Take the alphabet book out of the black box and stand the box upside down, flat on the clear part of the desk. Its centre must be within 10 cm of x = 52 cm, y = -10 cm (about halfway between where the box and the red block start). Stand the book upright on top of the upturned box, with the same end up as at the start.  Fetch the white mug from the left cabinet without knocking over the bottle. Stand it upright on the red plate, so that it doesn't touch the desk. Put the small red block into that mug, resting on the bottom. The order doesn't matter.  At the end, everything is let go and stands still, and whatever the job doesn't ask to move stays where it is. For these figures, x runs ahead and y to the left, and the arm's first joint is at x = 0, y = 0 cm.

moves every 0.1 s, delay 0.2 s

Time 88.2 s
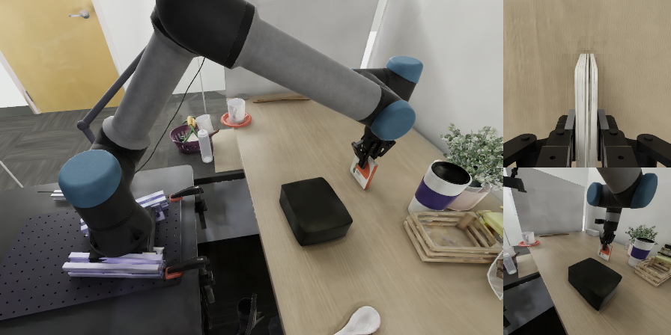C542 R586627395499600499598501522013

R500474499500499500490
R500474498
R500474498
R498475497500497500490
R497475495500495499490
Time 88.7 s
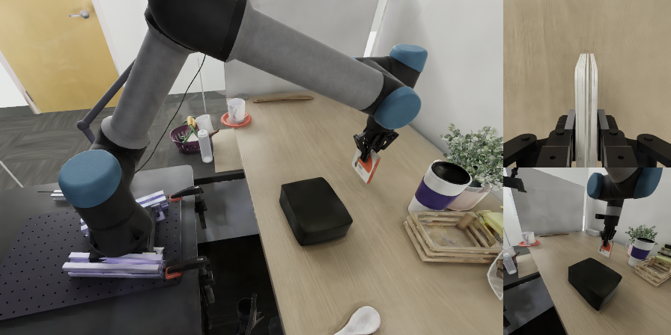C542 R586620395499600499597501523013

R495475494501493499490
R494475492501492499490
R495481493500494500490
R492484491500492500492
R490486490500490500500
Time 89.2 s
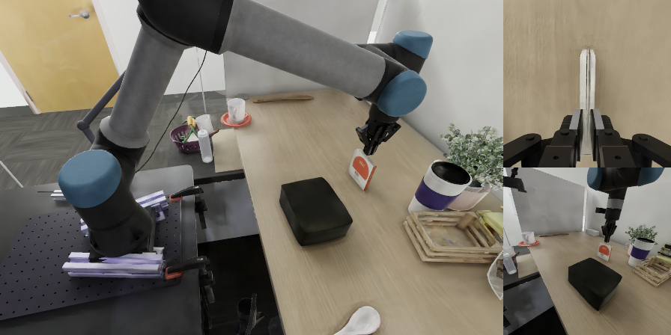C542 R585612394500600500596500528002

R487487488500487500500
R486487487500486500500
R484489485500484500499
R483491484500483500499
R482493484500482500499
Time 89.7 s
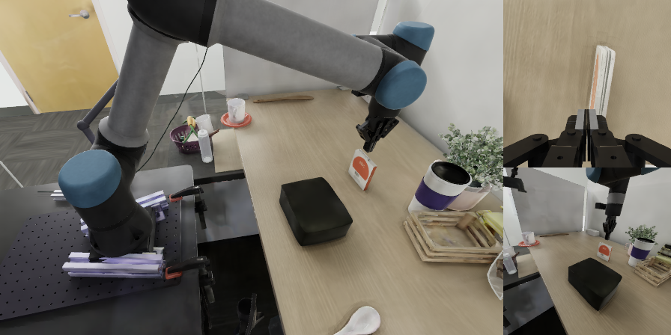C542 R581608392500600500592500540001

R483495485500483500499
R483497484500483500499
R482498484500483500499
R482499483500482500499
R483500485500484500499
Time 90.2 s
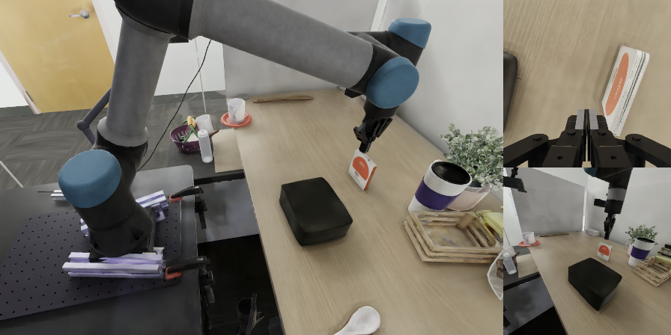C542 R576607387500600500583500556001

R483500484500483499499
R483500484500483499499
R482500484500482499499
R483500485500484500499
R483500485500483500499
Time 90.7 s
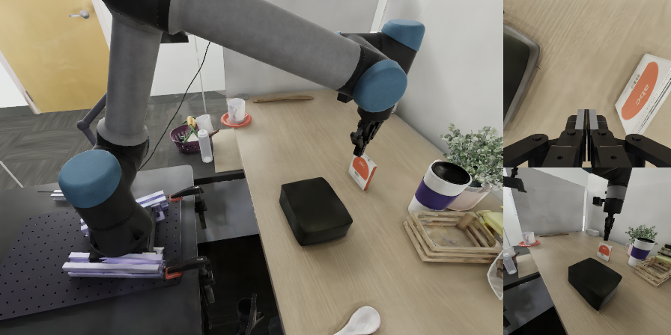C542 R571606383500600500572500570001

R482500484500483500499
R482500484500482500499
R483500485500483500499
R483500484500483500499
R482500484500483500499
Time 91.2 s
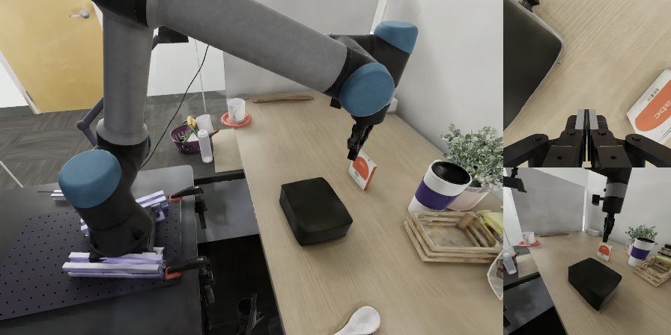C542 R565606379500600500558500582001

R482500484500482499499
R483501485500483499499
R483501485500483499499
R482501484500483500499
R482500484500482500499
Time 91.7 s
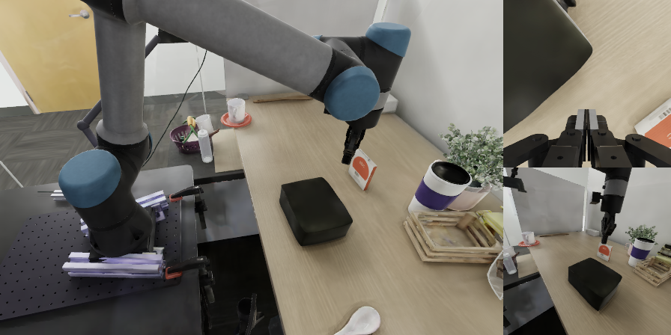C542 R560606375500600500542500591001

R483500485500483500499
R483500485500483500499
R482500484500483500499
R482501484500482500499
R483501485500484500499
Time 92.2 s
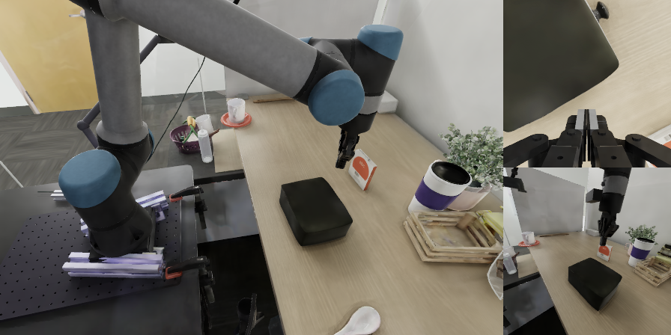C542 R555606371500600500525500597001

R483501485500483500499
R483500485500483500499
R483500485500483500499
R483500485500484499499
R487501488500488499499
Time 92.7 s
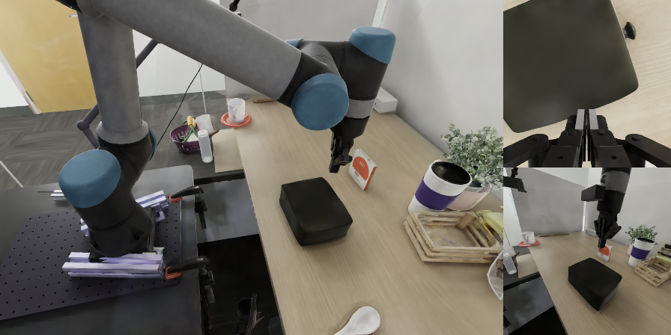C542 R550606367500600500507500600001

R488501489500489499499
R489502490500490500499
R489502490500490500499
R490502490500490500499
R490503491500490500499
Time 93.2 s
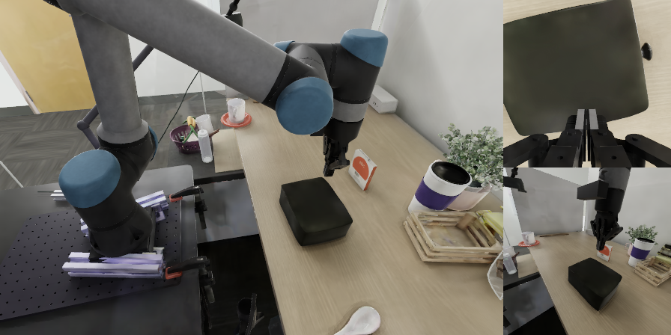C542 R546606363500600500494500600001

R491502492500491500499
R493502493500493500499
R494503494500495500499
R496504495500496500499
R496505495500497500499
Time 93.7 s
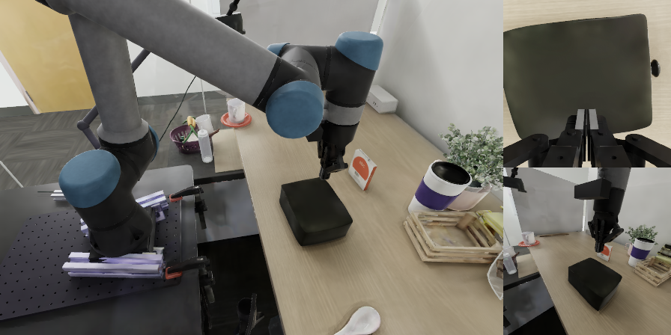C542 R543607361500600500485500599001

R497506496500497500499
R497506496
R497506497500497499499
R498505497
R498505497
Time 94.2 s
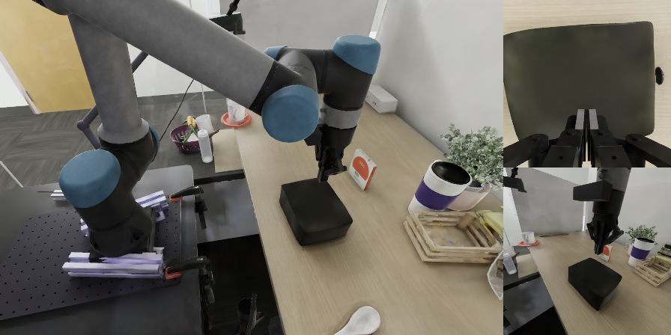C542 R542608361500600500482500598001

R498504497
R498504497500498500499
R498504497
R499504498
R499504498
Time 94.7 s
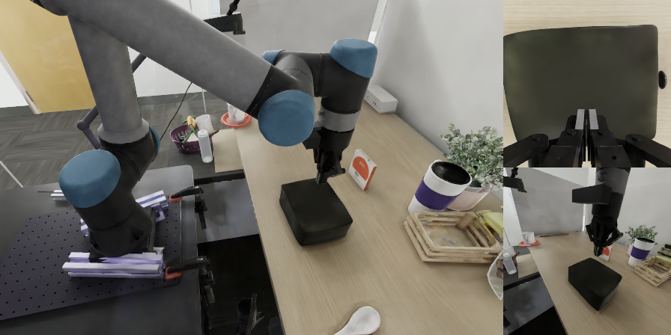C542 R542609360500600500480500598001

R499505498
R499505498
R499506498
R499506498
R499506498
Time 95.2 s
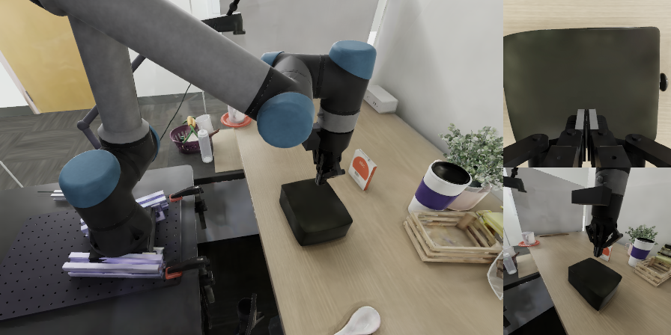C542 R542610360500600500479500598001

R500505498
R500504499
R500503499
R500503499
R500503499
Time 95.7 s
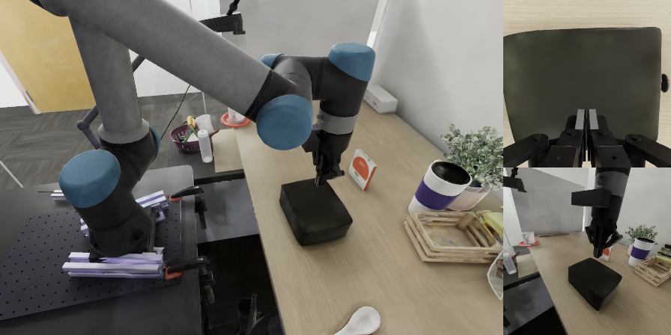C542 R542611360500600500479500598001

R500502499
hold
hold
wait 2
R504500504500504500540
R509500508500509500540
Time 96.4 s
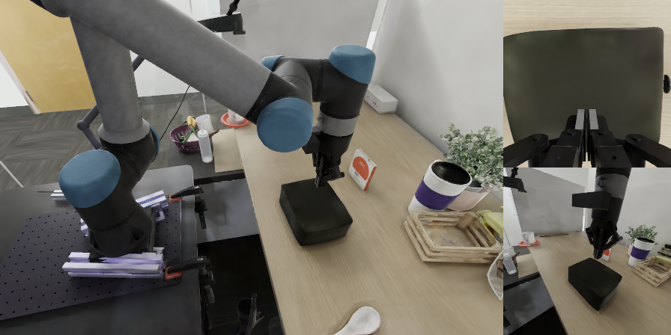C542 R542612360500600500479500598001

R513500511500514500540
R515499513500515500540
R517499514500516500534
R518499515500517500518
R519499516500518500500
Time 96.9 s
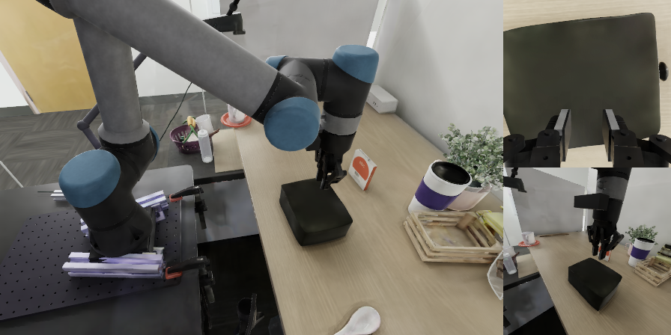C542 R544612362500600500490500599040

R517499515500516500500
R517499516500517500500
R518499516500517500500
R519499517500518500500
R517499516500517500500
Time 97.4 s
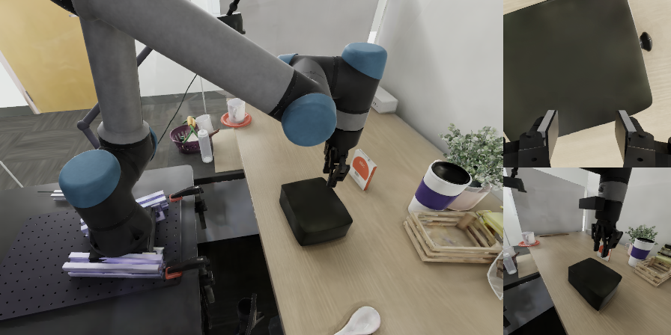C542 R549612366500600500508500600043

R518499516500517500500
R518499516500517500500
R519499517500518500500
R517499516500517500500
R517499516500517499500
